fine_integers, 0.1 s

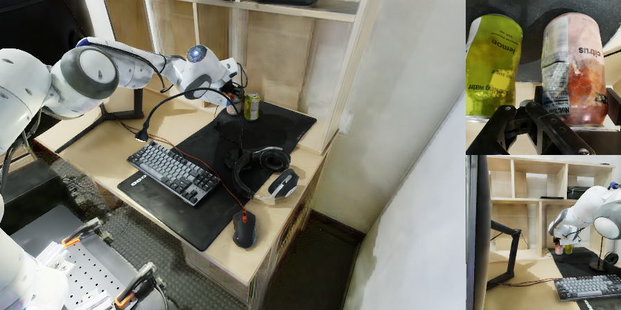R 925 111 123, 70 4 -72, -5 100 0, 66. Camera 94 -466 628, 62 44 -65, 58 -82 0
92523,11149,12297,-599,23712,259,6635

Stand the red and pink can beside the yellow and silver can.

93951,11448,11312,-514,23440,152,6612
